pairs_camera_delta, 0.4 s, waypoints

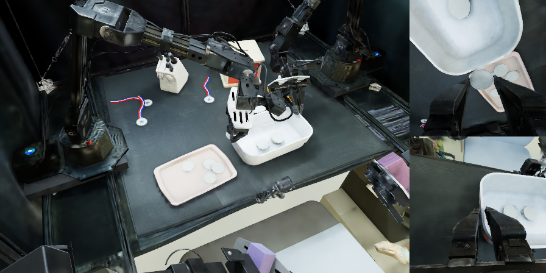R 297 -79 902, 28 94 -18, -88 17 -44, 5. L 79 -8 803, -3 67 74, -1 74 -67, 36. Camera 680, 0 -68 -73

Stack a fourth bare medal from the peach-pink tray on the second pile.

R: position x=+0 y=+0 z=+0 grip=-4 | L: position x=+98 y=-4 z=+41 rotation rx=-0.1 ry=+3.2 rz=+1.5 grip=-11
